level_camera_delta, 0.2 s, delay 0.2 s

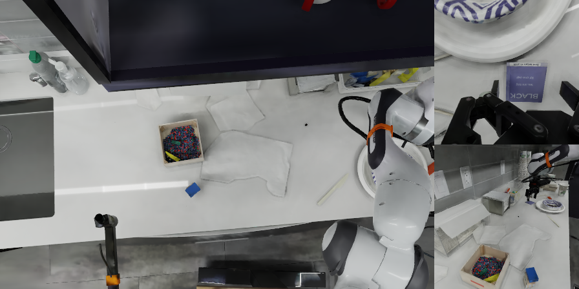R 562 1262 300, 0 100 -2, -94 1 33, 88. Camera 1296, 0 98 18, 100 0 0

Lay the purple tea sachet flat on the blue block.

R505531507502500500500
